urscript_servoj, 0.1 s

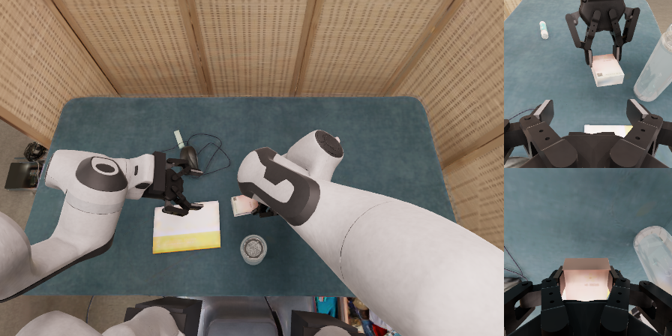R joints 33 3 -7 -146 47 141 12, 374 5 122, -16 43 -89, -94 -34 1, 47. L joints -24 -14 32 -159 -62 130 91, 378 151 179, 14 -75 -64, -98 -18 0, 85. Camera 173 -8 883, 37 3 -93, 10 -100 0
servoj([0.5783, 0.0482, -0.1214, -2.5453, 0.8201, 2.4693, 0.2095]) # right
rq_move(114) # right
servoj([-0.4155, -0.2390, 0.5527, -2.7761, -1.0892, 2.2671, 1.5851]) # left
rq_move(0) # left

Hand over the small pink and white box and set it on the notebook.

servoj([0.6065, 0.0874, -0.0853, -2.4843, 0.9103, 2.5158, 0.3095]) # right
rq_move(115) # right
